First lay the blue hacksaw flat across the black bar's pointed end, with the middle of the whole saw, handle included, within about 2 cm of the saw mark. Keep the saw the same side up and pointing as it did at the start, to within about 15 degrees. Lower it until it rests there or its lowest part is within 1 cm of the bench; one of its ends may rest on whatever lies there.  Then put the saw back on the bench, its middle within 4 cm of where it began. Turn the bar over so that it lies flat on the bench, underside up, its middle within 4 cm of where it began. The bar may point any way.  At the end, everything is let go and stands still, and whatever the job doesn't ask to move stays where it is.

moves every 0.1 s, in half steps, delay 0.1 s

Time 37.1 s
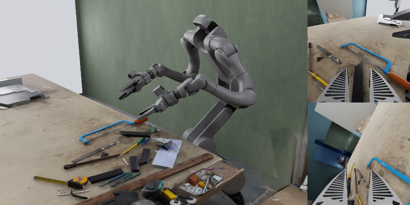C519 R447647713434529431485585550066e572649811 L478670678418556509510500599062e628630652

hold
hold
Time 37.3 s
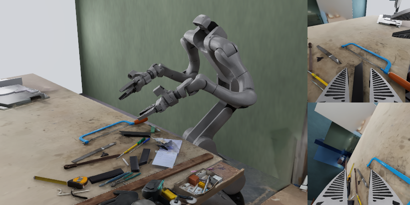C519 R447647713434529431485585550066e572649811 L478670678418556509510500599062e628630652

done
